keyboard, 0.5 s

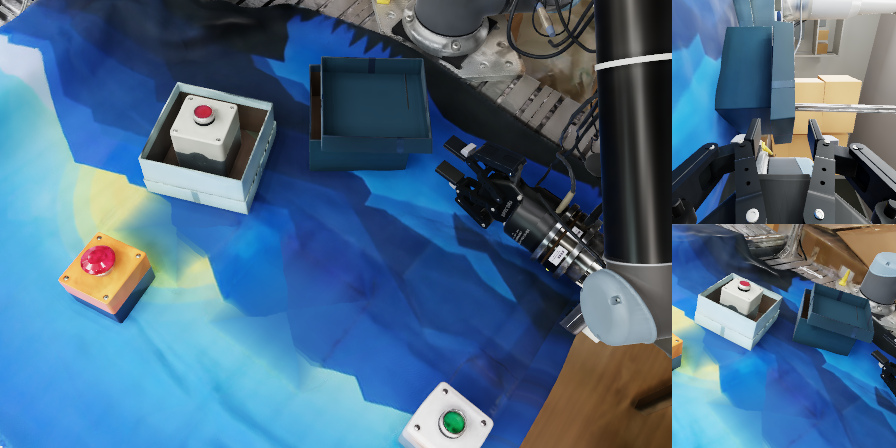R 187 647 484, -73 1 68, 0 -100 1, 50. Camera 743, 5 86 50, 100 -5 0

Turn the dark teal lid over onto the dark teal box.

> a7 w7
